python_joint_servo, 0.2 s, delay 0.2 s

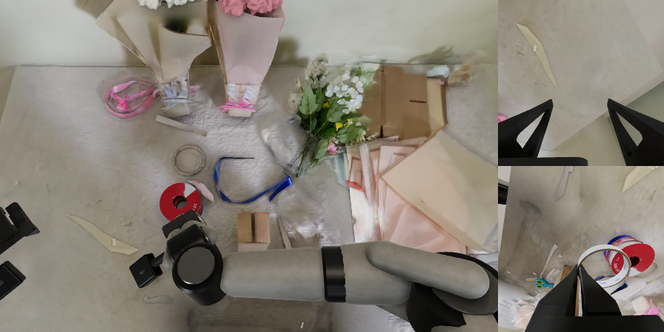R joints -62 15 -84 -108 -15 55 -70, 341 77 102, -1 -1 -100, 86 52 -1, 4. L joints -55 82 -64 -89 -31 -45 -51, 352 421 136, 0 1 -100, -67 75 1, 88. Camera 265 -4 764, 35 -4 -93, -3 -100 3
right.servo_j([-1.088, 0.263, -1.467, -1.887, -0.265, 0.956, -1.214])
right.gripper.move(0.004)
left.servo_j([-0.964, 1.434, -1.115, -1.550, -0.543, -0.787, -0.888])
left.gripper.move(0.088)

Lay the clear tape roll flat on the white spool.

right.servo_j([-1.077, 0.106, -1.352, -1.547, -0.300, 0.747, -1.293])
right.gripper.move(0.000)
left.gripper.move(0.090)
